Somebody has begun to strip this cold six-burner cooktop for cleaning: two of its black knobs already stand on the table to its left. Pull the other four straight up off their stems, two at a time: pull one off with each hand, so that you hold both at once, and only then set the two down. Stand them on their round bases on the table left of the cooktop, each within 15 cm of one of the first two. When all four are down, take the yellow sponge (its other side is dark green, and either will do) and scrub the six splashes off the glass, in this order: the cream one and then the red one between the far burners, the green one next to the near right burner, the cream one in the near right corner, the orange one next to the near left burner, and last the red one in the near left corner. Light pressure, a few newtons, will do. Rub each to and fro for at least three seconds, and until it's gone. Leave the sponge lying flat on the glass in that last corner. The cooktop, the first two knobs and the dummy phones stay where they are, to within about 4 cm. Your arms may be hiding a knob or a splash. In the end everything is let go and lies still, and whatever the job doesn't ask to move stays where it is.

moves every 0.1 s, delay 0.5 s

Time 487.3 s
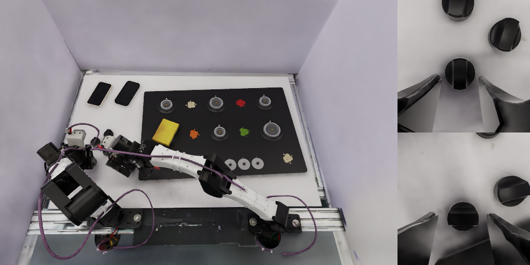C561 R433735348441577526540500592060 L390735352499571571600501500046

R521478520504521502519 L508475481497502498500
R519473523505523505500 L507474483498503499500
R516469527507526507500 L509477485498504498500
R521471530507530507500 L507484488498503498500
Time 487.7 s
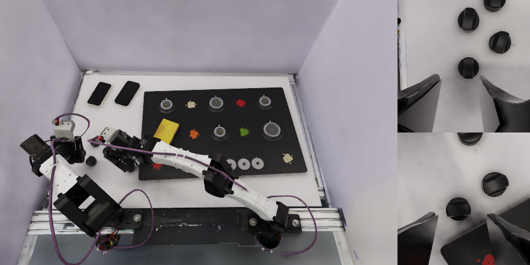C561 R436727350445576533551500586064 L388718350497569572600503502046

R525472533507532506500 L505489493499503499500
R527473534507533506500 L507496496499503499500
R529475535506534505500 L505498498
R533477535506534504500 L503497499
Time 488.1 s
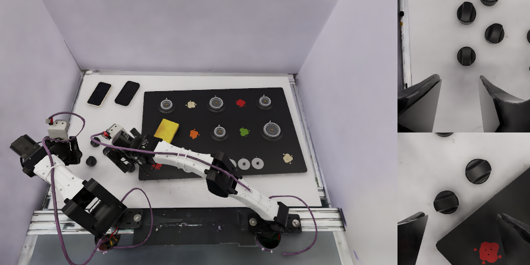C561 R442726352453577543565498576086 L389710345497570571600502502046

R534476536506535504500 L502496499
R534481535506535503500 L501496500
R535488533506535502500 L500496500
R537501532505534501500 L500497500
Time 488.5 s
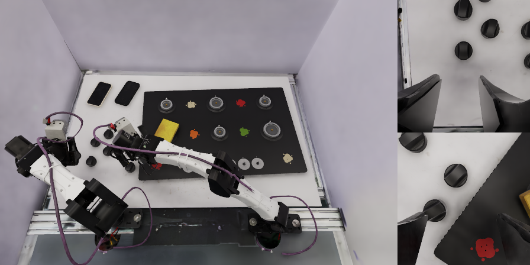C561 R446723358462573557582498557086 L389708343499571570600500501046

R540514529504533500500
R542517530504533501500
R540511531506533503500
R544511535506533503500
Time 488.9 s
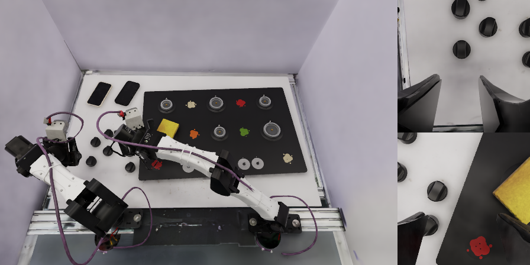C561 R452715364474568568595504532086 L390707343500571570600500500046

R547511538506532503500
R539509532505525501500
R537512530503518496500
R534518525500511491500
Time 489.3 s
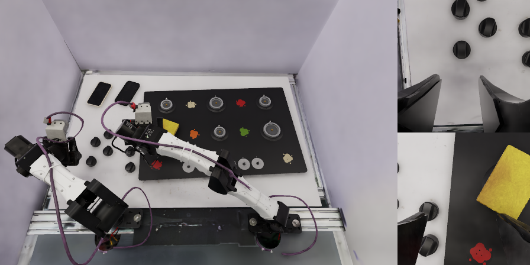C561 R458714369487566574599509509086 L390707343500571570600500499046

R531521522499507489500
R530521520499505489500
R526517517499504489500
R521519511499503489500
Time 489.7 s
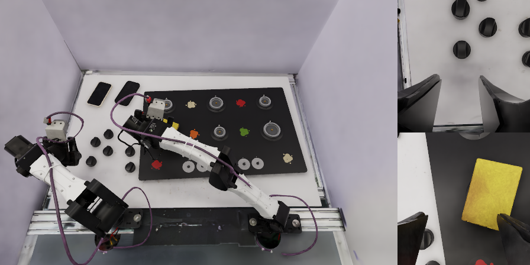C561 R468715377503563578597518482086 L390707343500571570600500499046

R515513508499502491500
R513516505499501491500
R513518504499501491500
R514519504498501490500
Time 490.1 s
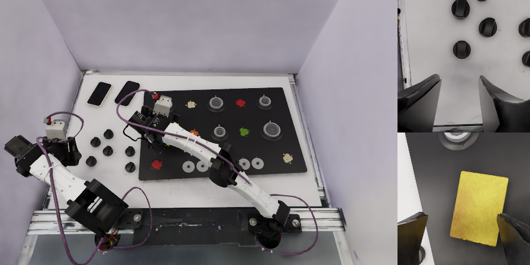C561 R473719382510564576596514475086 L390707343500571570600500499046

R514521504498501490500
R513519505498501491500
R514516504499501491500
R513511504499501492500
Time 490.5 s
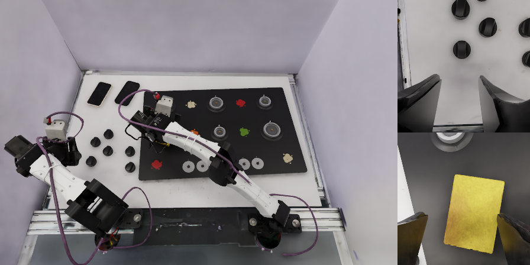C561 R474721383512564576596513474086 L390707343500571570600500499046

R513510504499501492500
R513510504499501492500
R514509505499501492500
R513508504500501493500
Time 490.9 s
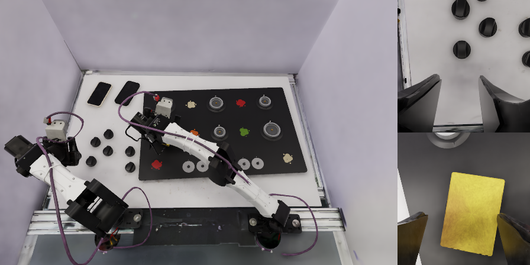C561 R474724383513565575596511474086 L390707343500571570600500499046

R510504504500501495500
R507500503501501497500
R504500501
hold
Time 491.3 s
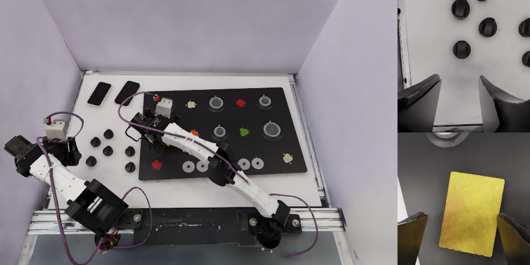C561 R475725383514565574596509474086 L390707343500571570600500499046

hold
hold
hold
hold
